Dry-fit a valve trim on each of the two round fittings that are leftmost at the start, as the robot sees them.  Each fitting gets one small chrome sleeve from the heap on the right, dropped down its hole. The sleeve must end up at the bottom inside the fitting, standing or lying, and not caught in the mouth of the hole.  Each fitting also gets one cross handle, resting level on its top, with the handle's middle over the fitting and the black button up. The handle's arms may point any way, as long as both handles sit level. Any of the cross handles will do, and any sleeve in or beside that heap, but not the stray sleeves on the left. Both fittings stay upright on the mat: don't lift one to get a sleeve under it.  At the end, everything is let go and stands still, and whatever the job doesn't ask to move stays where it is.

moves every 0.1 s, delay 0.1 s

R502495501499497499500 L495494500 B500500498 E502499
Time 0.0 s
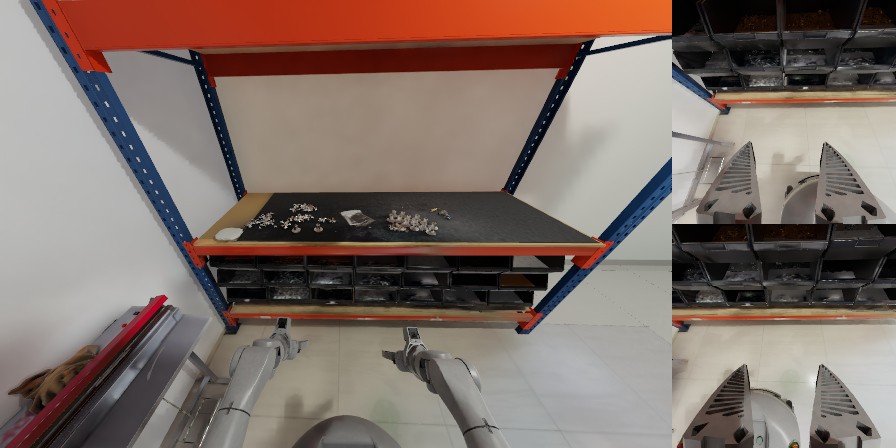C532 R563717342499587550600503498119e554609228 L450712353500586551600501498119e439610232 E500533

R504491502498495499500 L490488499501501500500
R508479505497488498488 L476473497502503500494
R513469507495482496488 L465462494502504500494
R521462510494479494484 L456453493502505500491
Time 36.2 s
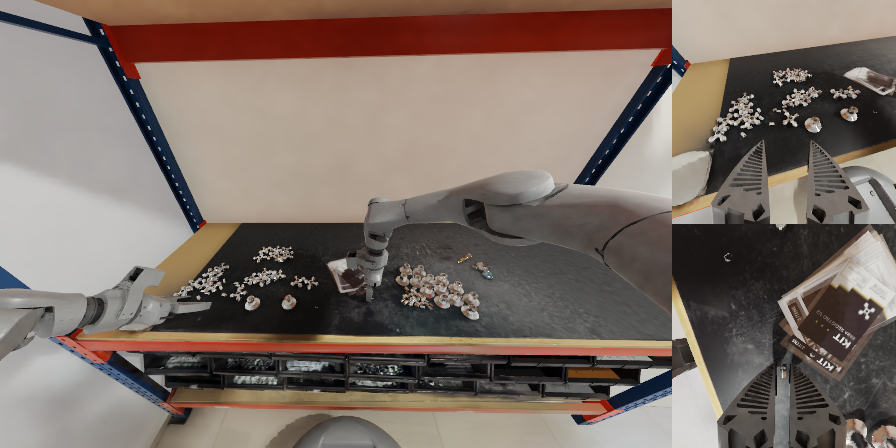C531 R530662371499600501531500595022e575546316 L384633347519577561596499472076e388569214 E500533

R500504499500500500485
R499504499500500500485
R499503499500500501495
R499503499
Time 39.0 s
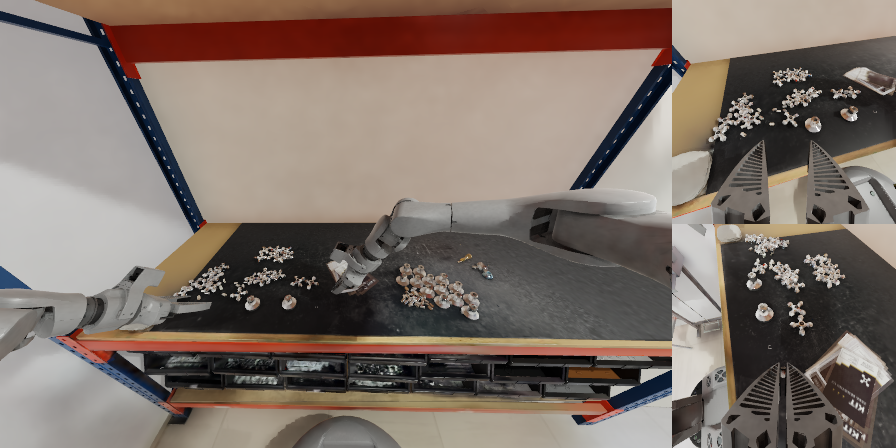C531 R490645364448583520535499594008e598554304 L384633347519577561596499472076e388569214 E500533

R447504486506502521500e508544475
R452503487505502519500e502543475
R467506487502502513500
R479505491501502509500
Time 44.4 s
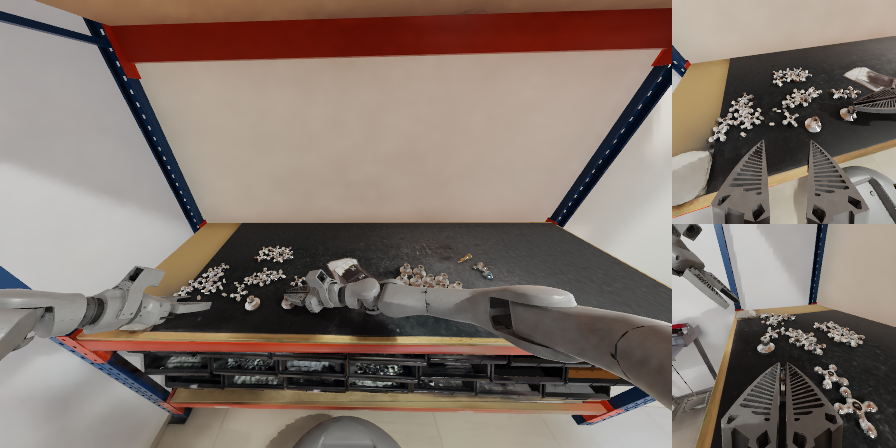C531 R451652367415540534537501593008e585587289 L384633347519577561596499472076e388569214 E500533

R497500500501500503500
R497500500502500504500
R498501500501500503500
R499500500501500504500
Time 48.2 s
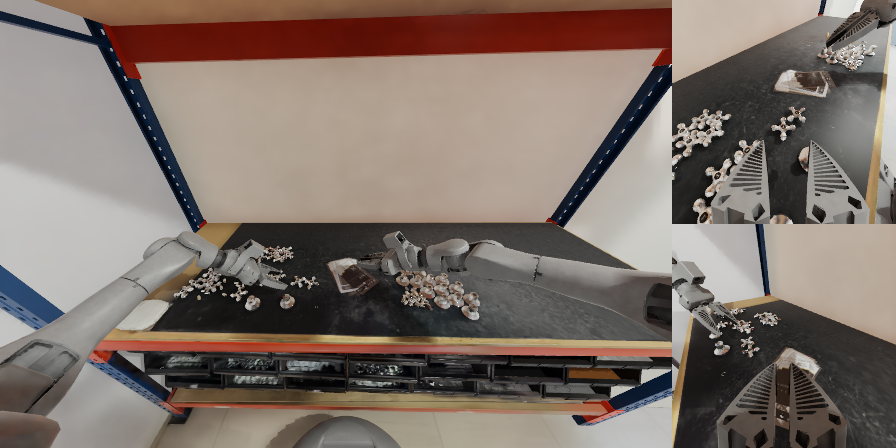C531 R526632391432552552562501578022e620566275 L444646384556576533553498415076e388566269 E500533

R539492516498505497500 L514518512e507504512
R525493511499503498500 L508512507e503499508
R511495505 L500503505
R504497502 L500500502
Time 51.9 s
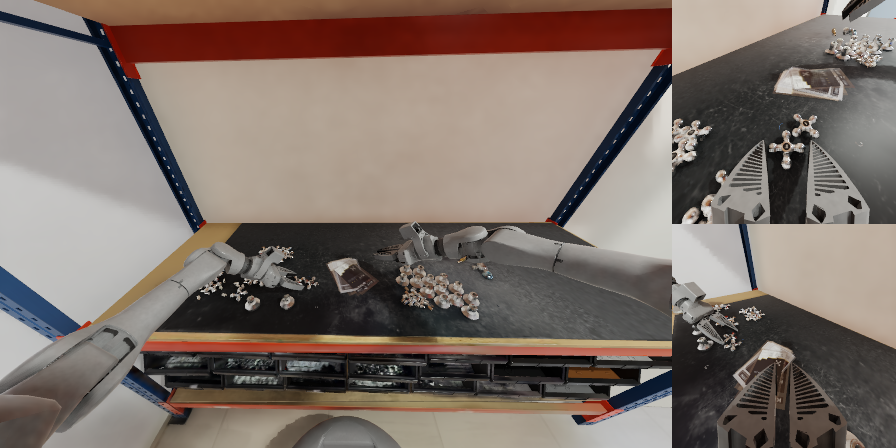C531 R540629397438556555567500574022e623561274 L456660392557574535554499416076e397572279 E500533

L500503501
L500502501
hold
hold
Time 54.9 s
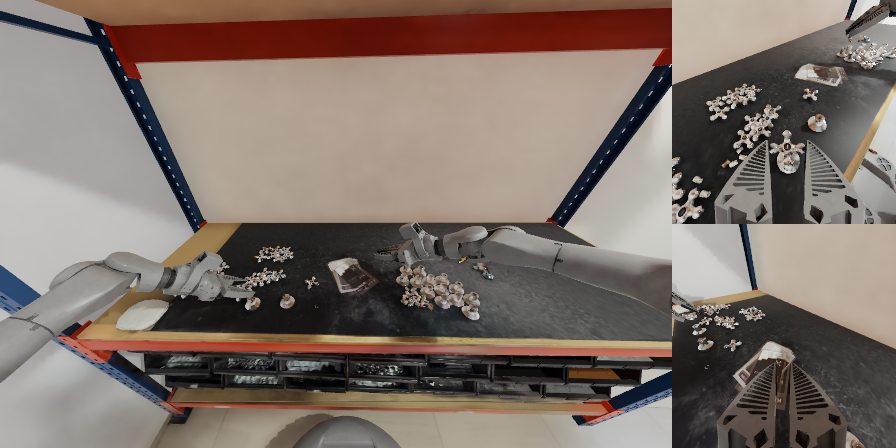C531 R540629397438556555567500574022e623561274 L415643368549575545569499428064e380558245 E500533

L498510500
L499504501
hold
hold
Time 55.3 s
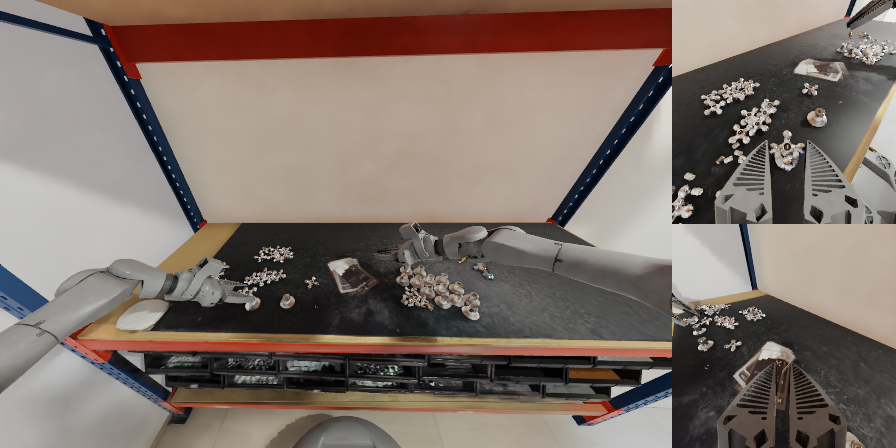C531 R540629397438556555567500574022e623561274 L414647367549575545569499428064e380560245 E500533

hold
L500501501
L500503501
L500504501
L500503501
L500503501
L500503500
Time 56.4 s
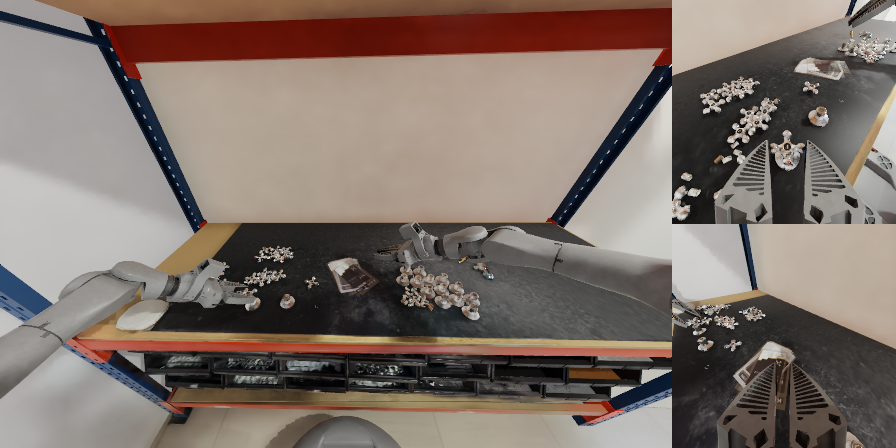C531 R540629397438556555567500574022e623561274 L414649368549575545569499428064e381561245 E500533

L500504500
L500504500
L500503500
L501502501
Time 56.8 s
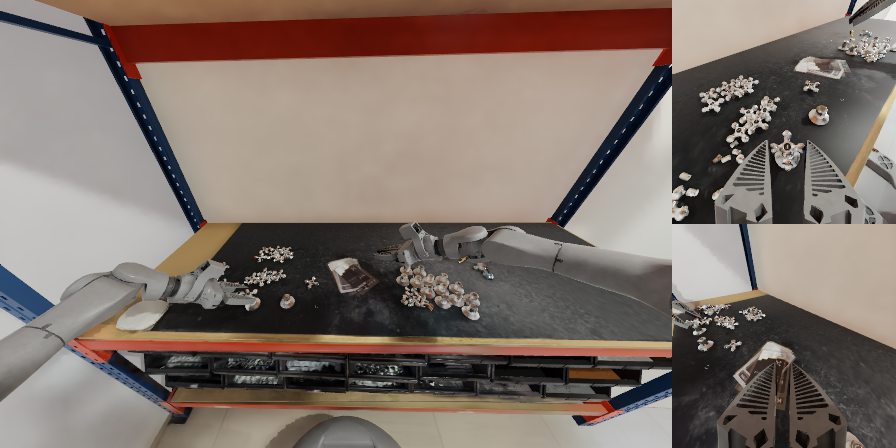C531 R540629397438556555567500574022e623561274 L414650368549575545569499428064e381561245 E500533

L501501500
hold
hold
L500500500500500500514
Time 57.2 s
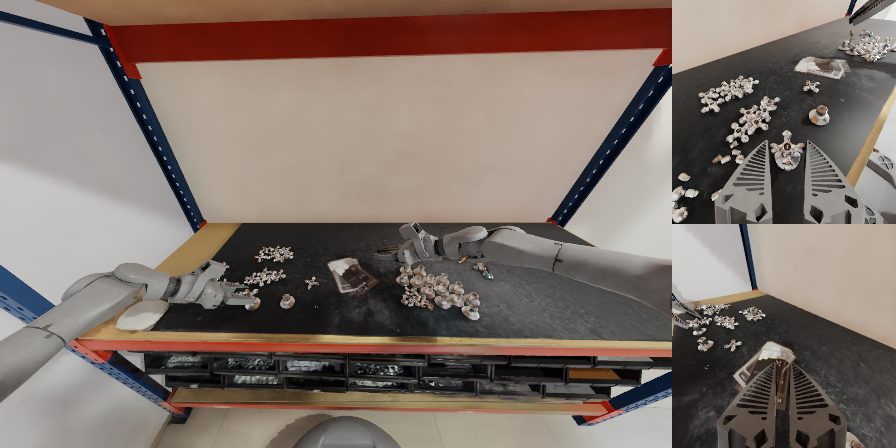C531 R540629397438556555567500574022e623561274 L414650368549575545569499428064e381561245 E500533

L500500500500500500513
L500500500500500500508
hold
hold
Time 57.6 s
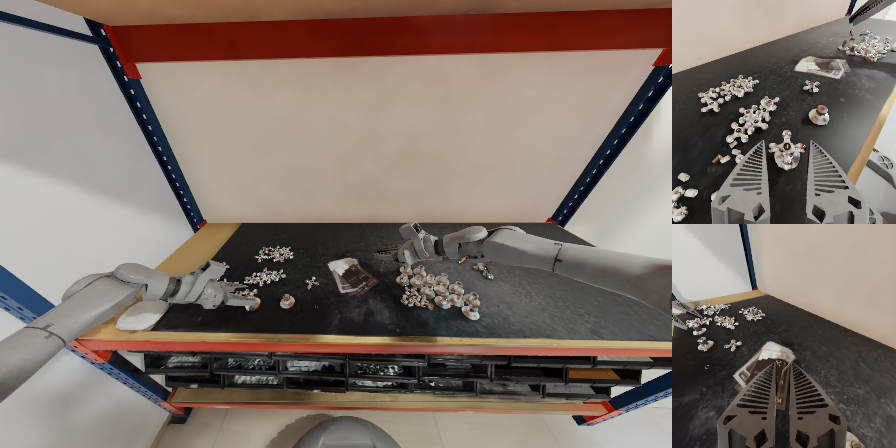C531 R540629397438556555567500574022e623561274 L414650368549575545569499428075e381561245 E500533

hold
L499497499
L499493499
L497486496
L496479494
L506477494499498500500
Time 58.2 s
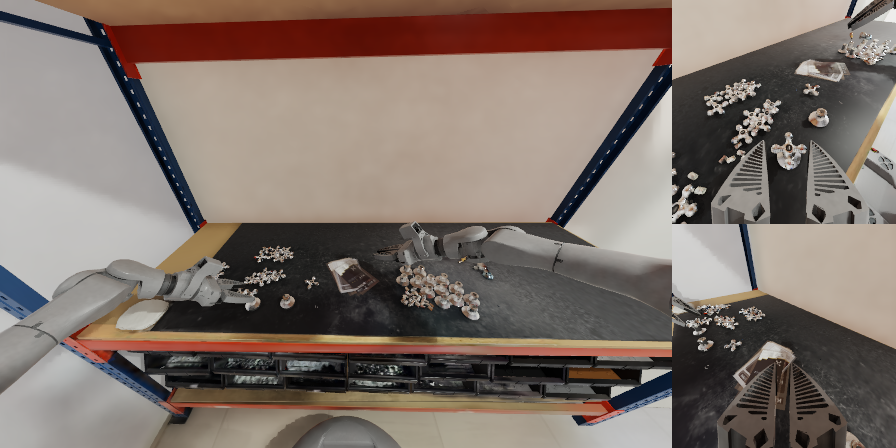C531 R540629397438556555567500574022e623561274 L413645368549574546569499428075e380560244 E500533

L516477496499496500500
L539491503499491500500
L557504510499486499500
L567505512499486499500
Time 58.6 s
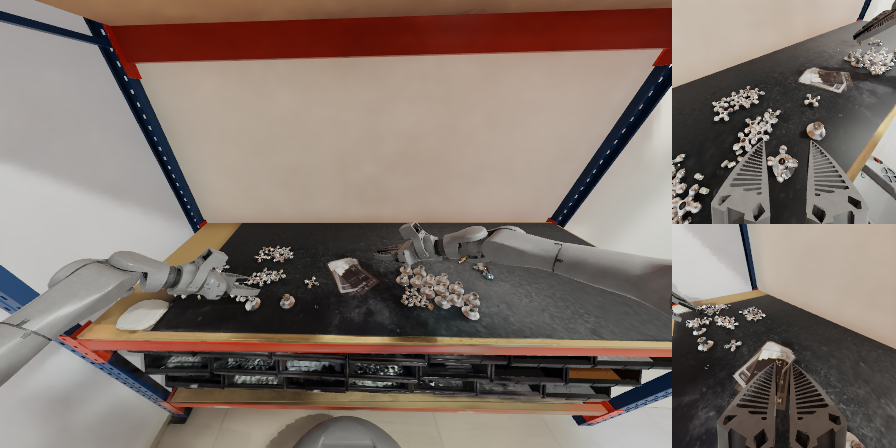C531 R540629397438556555567500574022e623561274 L425640369541575552578500438075e383565242 E500533

L566500515500486499500
L567497518501486498505
L568497519501486498505
L566502520501486498506
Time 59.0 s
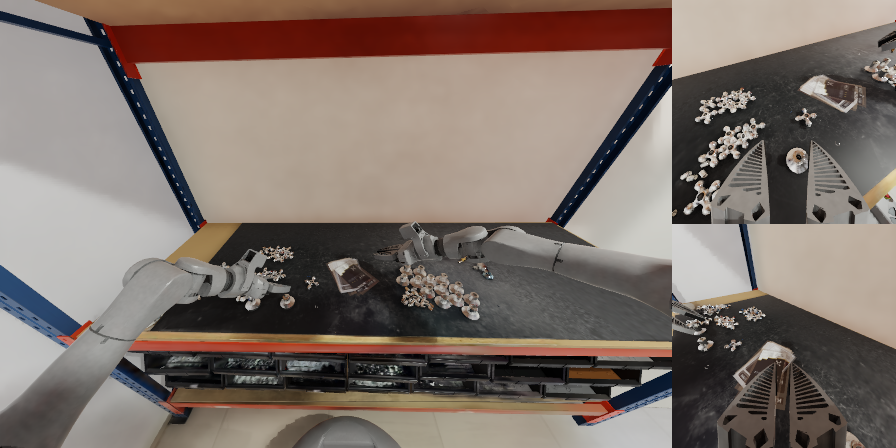C531 R540629397438556555567500574022e623561274 L449642374529575559590500456079e394583249 E500533

L560506521501487498500
L539518520500491499500e520511527
L526526518499497499500e504497521
L504519516
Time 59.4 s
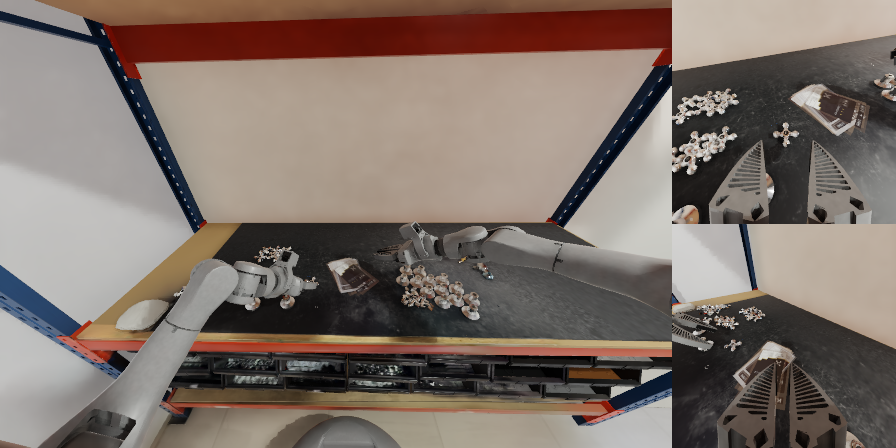C531 R540629397438556555567500574022e623561274 L466648379524575562594499465082e405592258 E500533

L498511510
L500505504
L500503502e494495502
Le494495501
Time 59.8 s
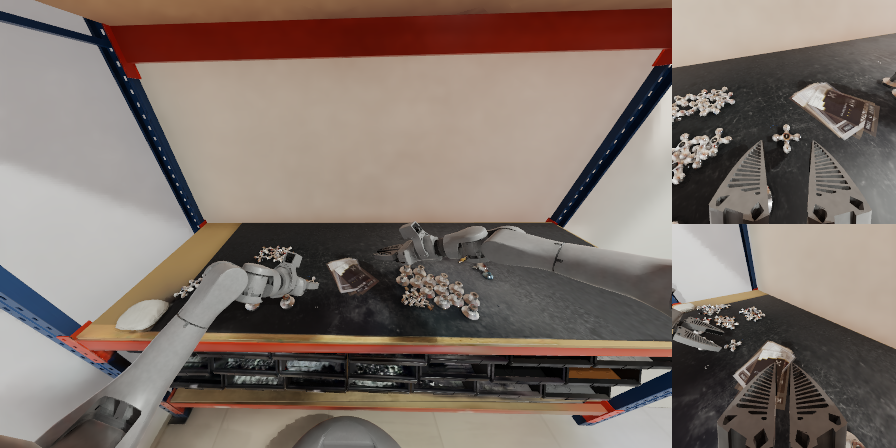C531 R540629397438556555567500574022e623561274 L467652383524575562594499466082e404591261 E500533

L498501501
hold
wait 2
L502504503
L502507506
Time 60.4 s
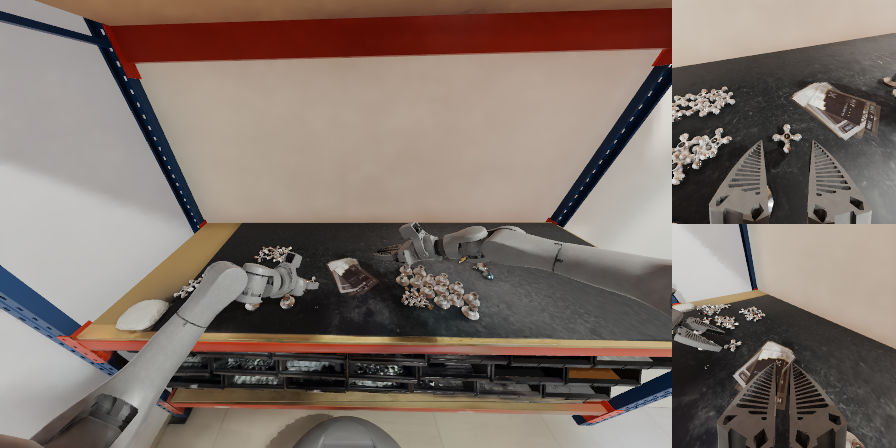C531 R540629397438556555567500574022e623561274 L467652383523575562594499466082e403590262 E500533

L501508508501499500500
L500507508
L502506506e495492508
L501505506e494491509
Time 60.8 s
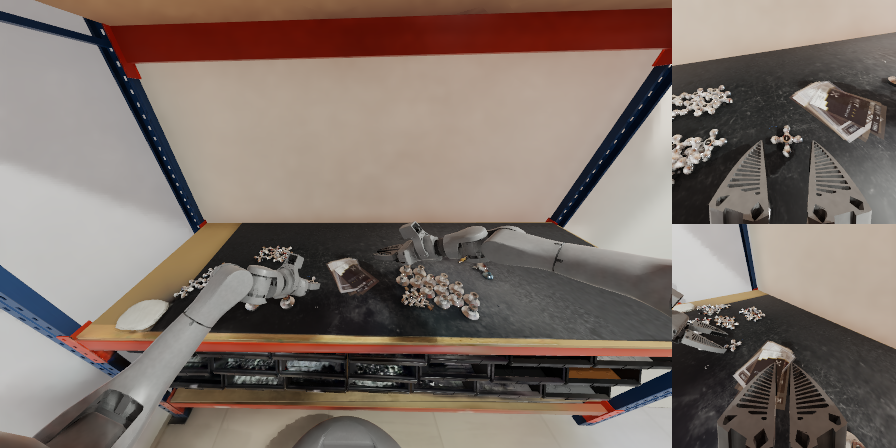C531 R540629397438556555567500574022e623561274 L469656385524575562594498466082e403589263 E500533

L496503508
L498503505
L500504504
L500504504
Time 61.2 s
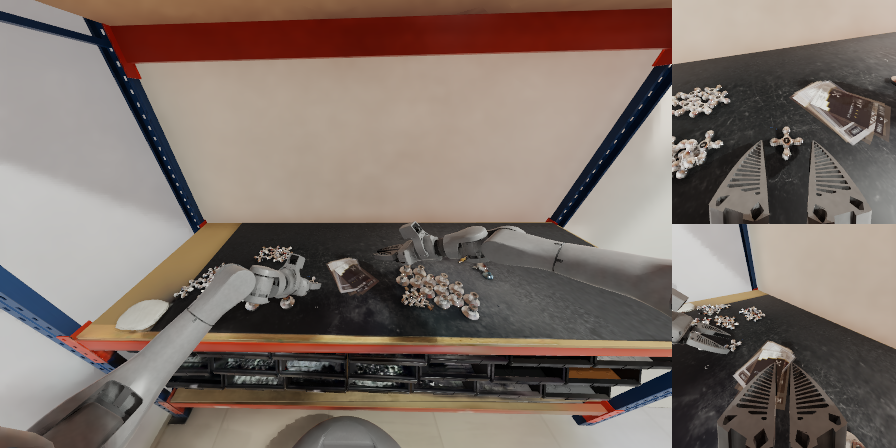C531 R540629397438556555567500574022e623561274 L468657387523575563594499467082e403587266 E500533

L501503504
L501503504e498495507
L501503504e497494507
L497501505
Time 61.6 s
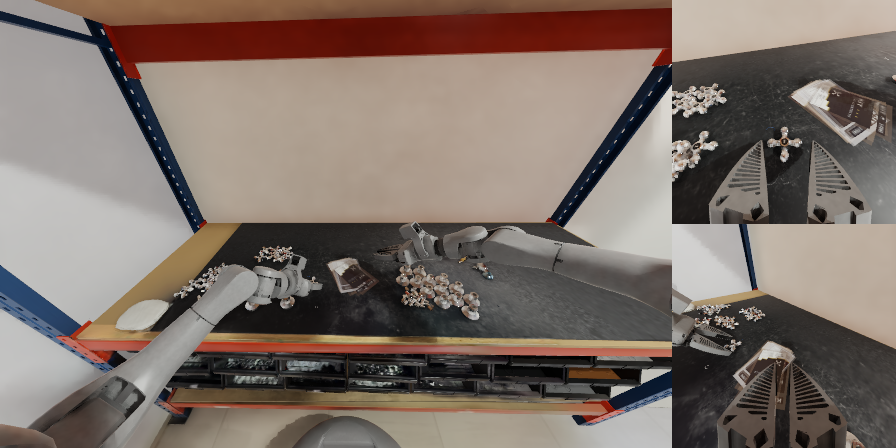C531 R540629397438556555567500574022e623561274 L469659388523575562594499466082e403587267 E500533

L499501503
L500502502
L500502502
L500502503
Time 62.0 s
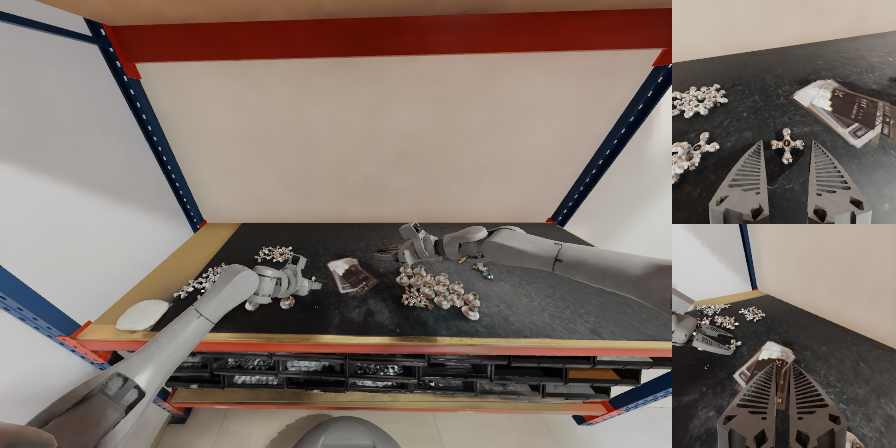C531 R540629397438556555567500574022e623561274 L468659389523575563594499467082e402586268 E500533

L501502503
L501502503
L501502502
L501502502
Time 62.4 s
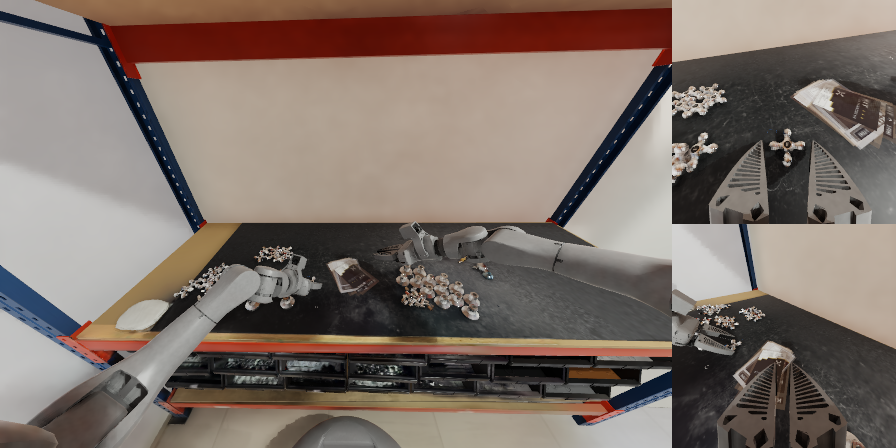C531 R540629397438556555567500574022e623561274 L469660390523575563594499467082e403586269 E500533

L501502503
L501502503
L501501502
hold
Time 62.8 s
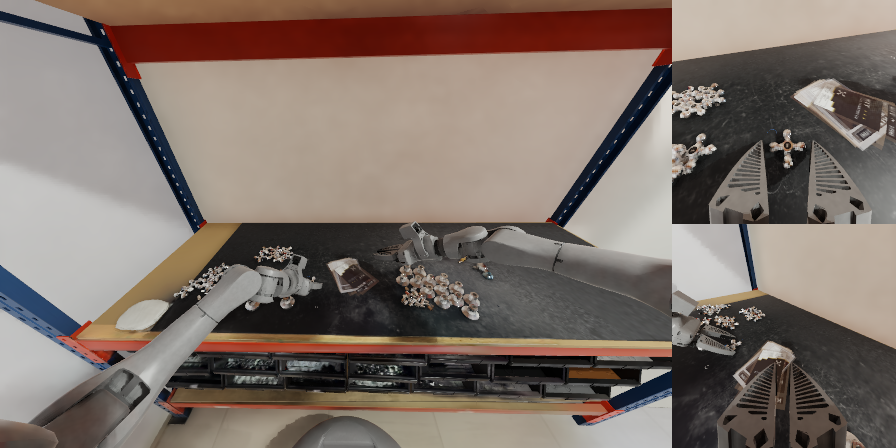C531 R540629397438556555567500574022e623561274 L469661390523575563594499467082e403586269 E500533

hold
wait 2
L500501500500499500478
L500501500500499500478
L500501500500500500490
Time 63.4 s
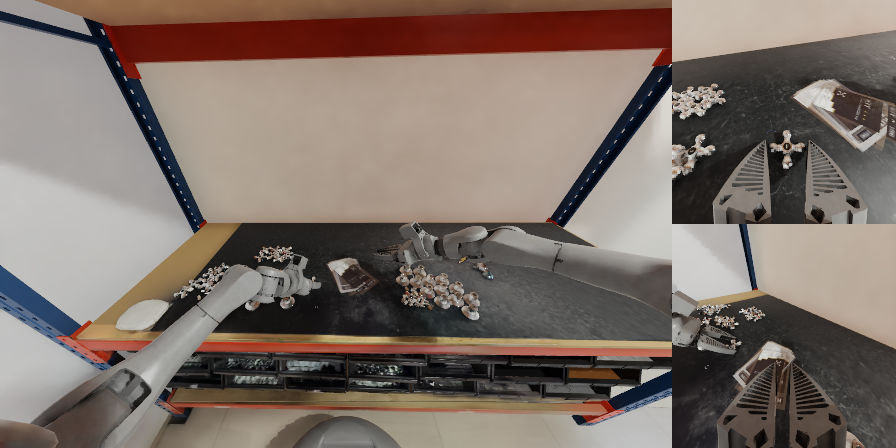C531 R540629397438556555567500574022e623561274 L469661391523574563594499467066e403586269 E500533

hold
hold
hold
L499495499500500500506
L499490499
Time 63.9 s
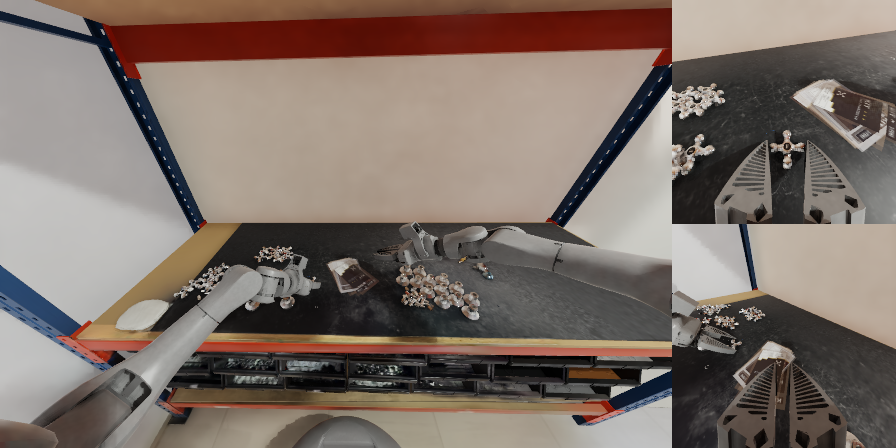C531 R540629397438556555567500574022e623561274 L469661391523574563594499467064e403586269 E500533

L500475497
L501465495
L497459489500502500500
L492457483500504500500
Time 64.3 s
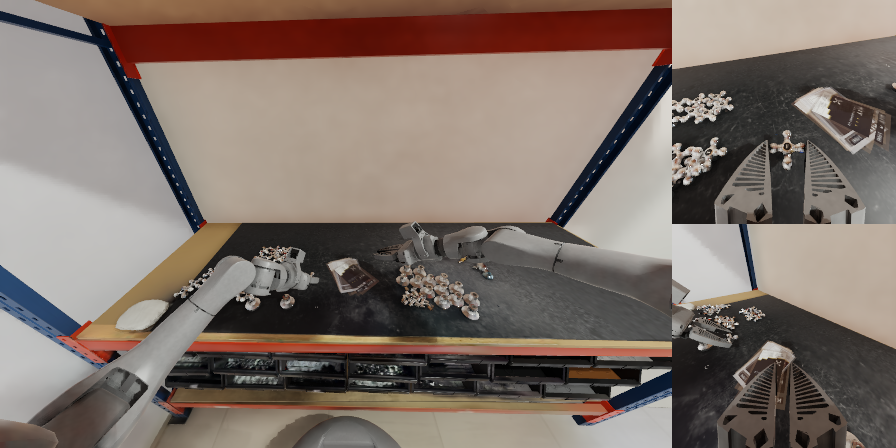C531 R540629397438556555567500574022e623561274 L468650389523574563595499467064e401584268 E500533

L474474468500508501500e458461476
L459491457499513501500e443437459
L447502456500513503500
L452510455499512503500
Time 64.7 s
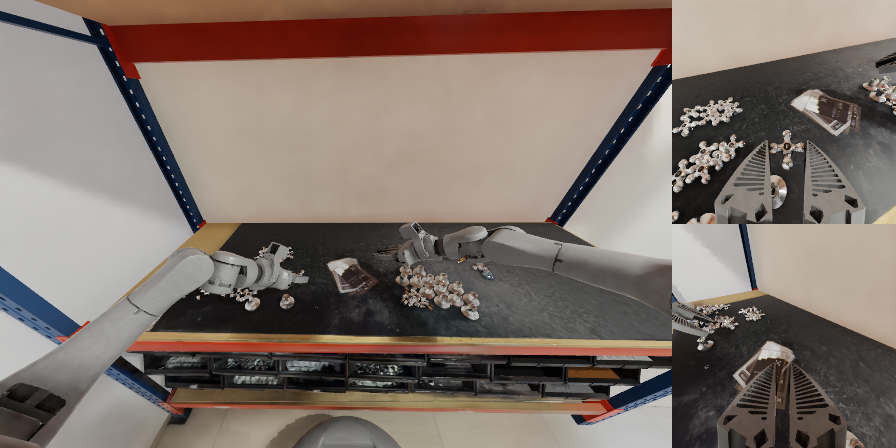C531 R540629397438556555567500574022e623561274 L457639378532573560590498456064e388571258 E500533

L475521465498508501500
L491528480497503501500
L499519493
L500508500
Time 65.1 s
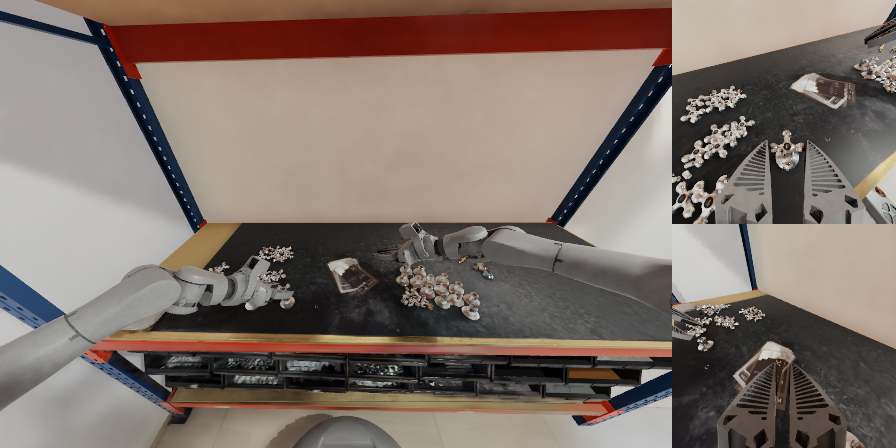C531 R540629397438556555567500574022e623561274 L447646368535575556585499448064e380558248 E500533

L501502501
hold
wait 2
L501501501
L501503501
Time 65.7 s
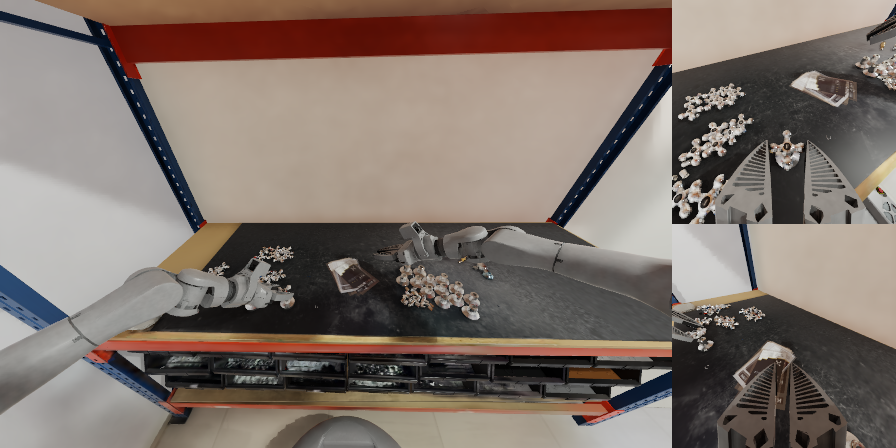C531 R540629397438556555567500574022e623561274 L447647368535575556585499448064e380558248 E500533

L501503501
L501502501
L501502501
L501502501
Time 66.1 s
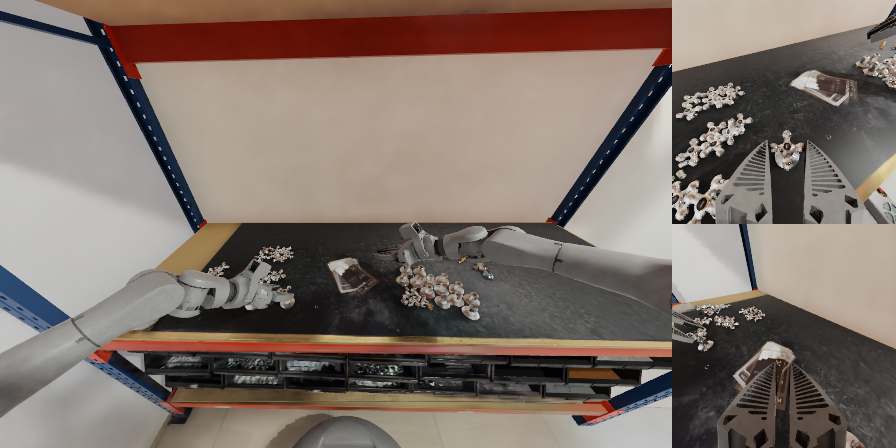C531 R540629397438556555567500574022e623561274 L448648368535575556585499448064e381559248 E500533

L500502502
L500502502
L500502501
L501502500
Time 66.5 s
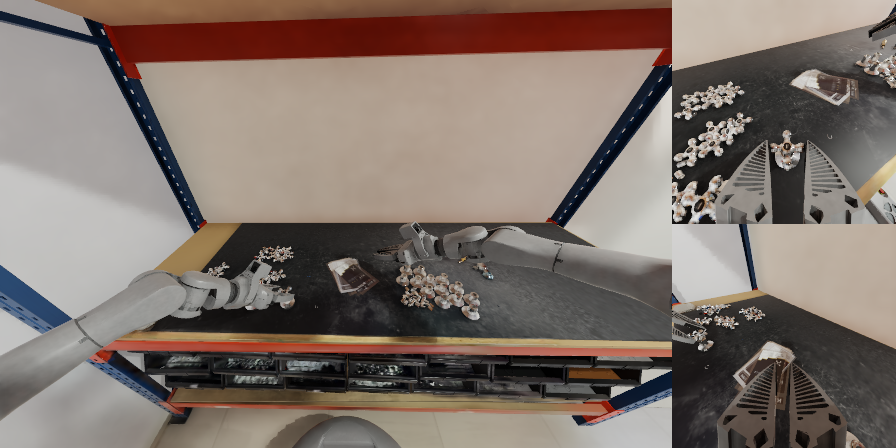C531 R540629397438556555567500574022e623561274 L448649369535575556585499448064e381560249 E500533

L501503500
L500503500
L500502501
hold
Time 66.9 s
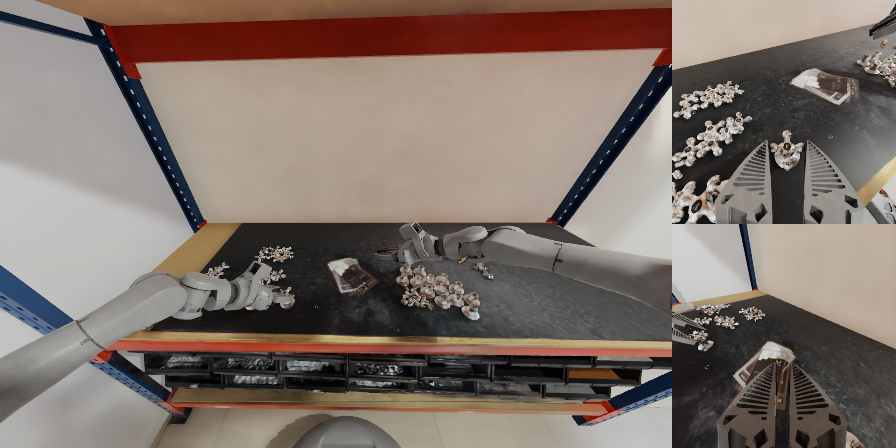C531 R540629397438556555567500574022e623561274 L448650369535575556585499448064e381560249 E500533

hold
hold
hold
L500501500500500500514
L500501500500500500513
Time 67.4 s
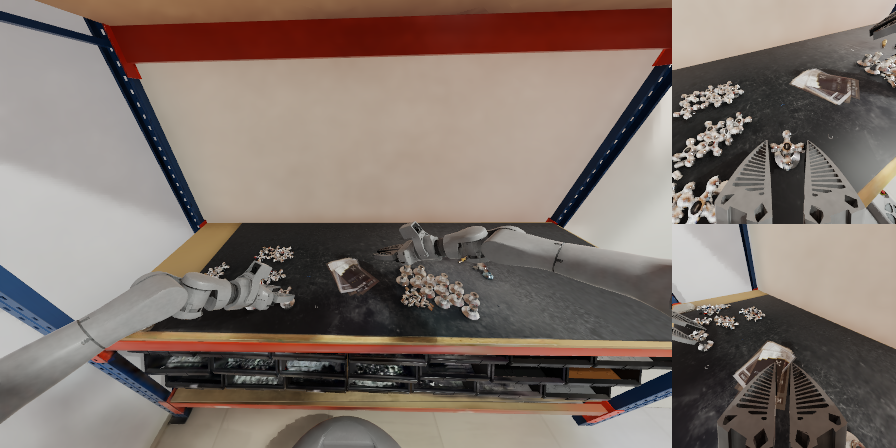C531 R540629397438556555567500574022e623561274 L448650369535575556585499448066e381560249 E500533

L500500500500500500509
hold
hold
hold
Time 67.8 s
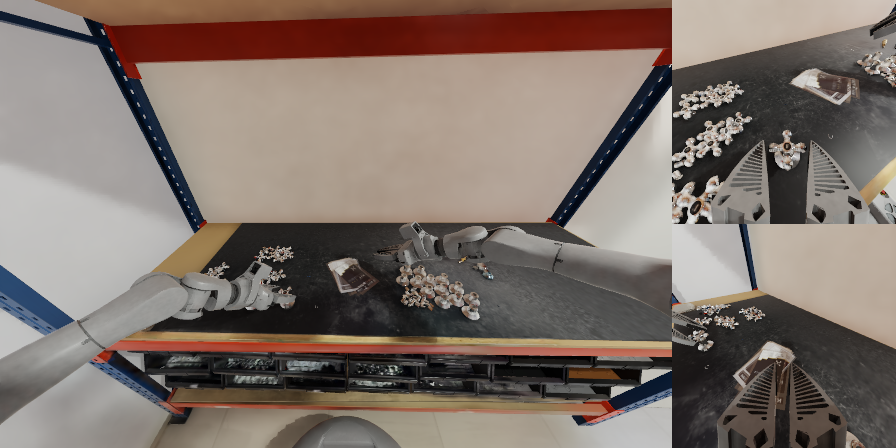C531 R540629397438556555567500574022e623561274 L448650369535575556585499448075e381560249 E500533

L500497499
L499493498
L498485495
L497480492
L496477489
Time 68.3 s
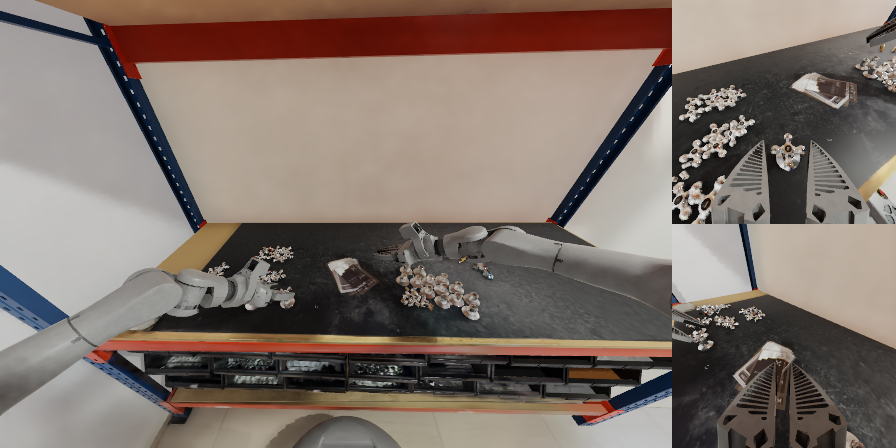C531 R540629397438556555567500574022e623561274 L447644369536574557586499448076e380557246 E500533

L495476487
L494477483
L494479481e499498481
L497489482e500502485
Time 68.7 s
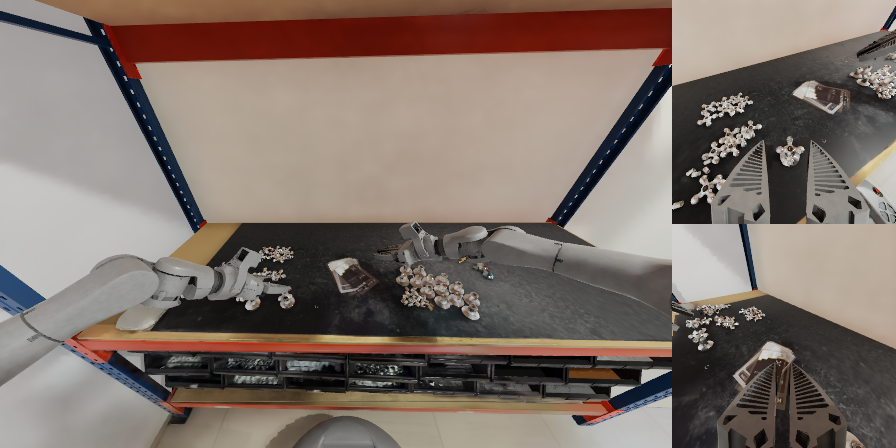C531 R540629397438556555567500574022e623561274 L444632365535574557586500448076e379553242 E500533

L499494487
L500498493
L501501496
L501501498
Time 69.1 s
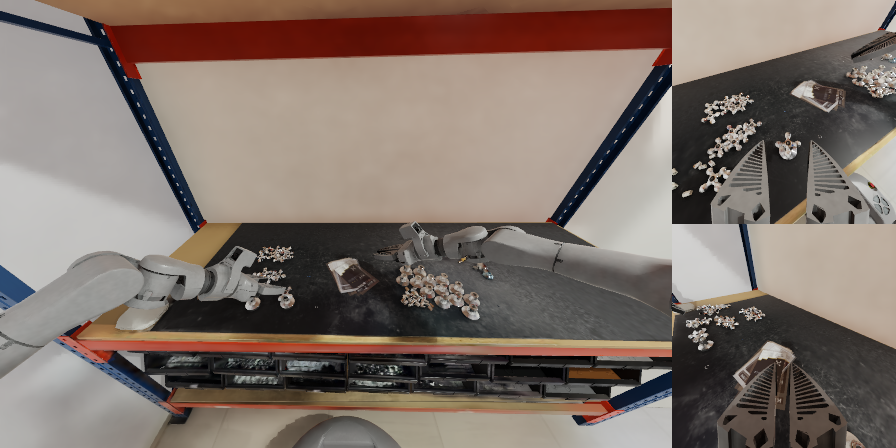C531 R540629397438556555567500574022e623561274 L443630362535574557585499448076e379554238 E500533

hold
hold
hold
hold
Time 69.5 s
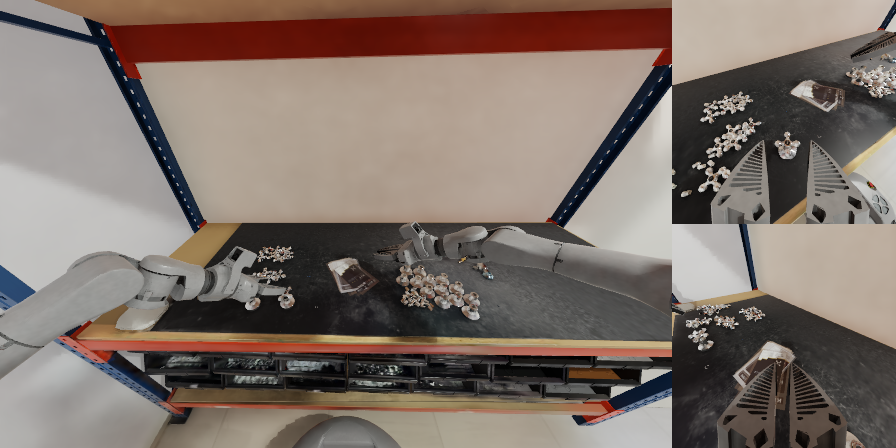C531 R540629397438556555567500574022e623561274 L443630362535575556585499448076e379554238 E500533

hold
hold
hold
hold
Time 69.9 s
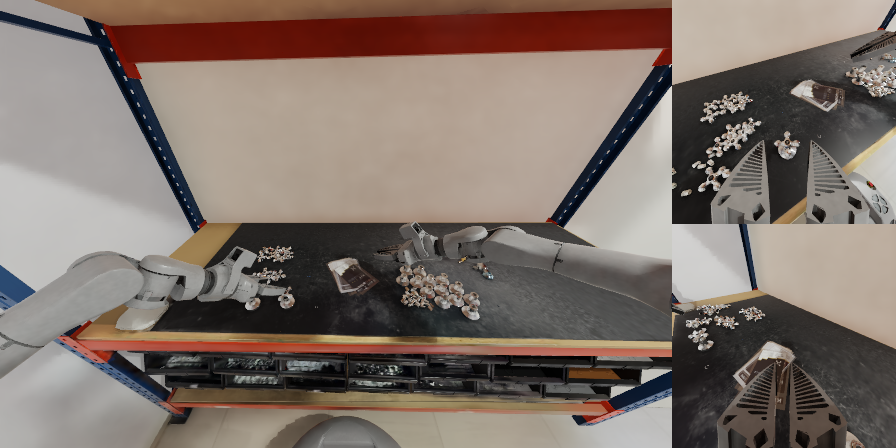C531 R540629397438556555567500574022e623561274 L443630362535575556585499448076e378554238 E500533

hold
hold
hold
hold
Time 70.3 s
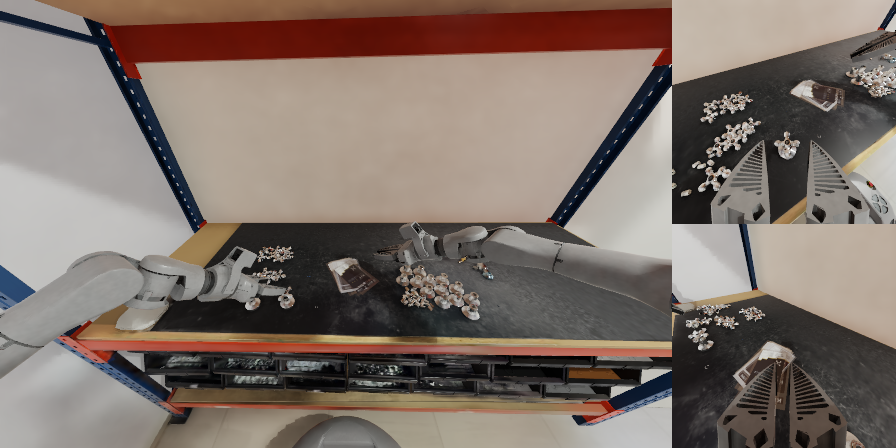C531 R540629397438556555567500574022e623561274 L443630362535575556585499448076e378554238 E500533

done
